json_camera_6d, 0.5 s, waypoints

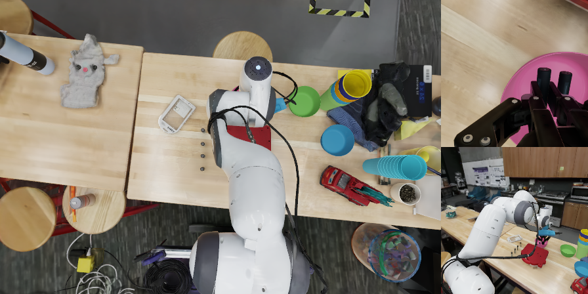R 109 -173 942, 5 7 100, -92 39 2, 14. Camera 963, -3 -6 -100
{"arm": {"position": [0.109, -0.173, 0.942], "rotation": [0.391, 0.917, -0.081, -0.919, 0.394, 0.016], "gripper": 0.014}}

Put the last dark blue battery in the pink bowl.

{"arm": {"position": [0.104, -0.182, 0.942], "rotation": [0.402, 0.913, -0.071, -0.915, 0.403, -0.002], "gripper": 0.000}}
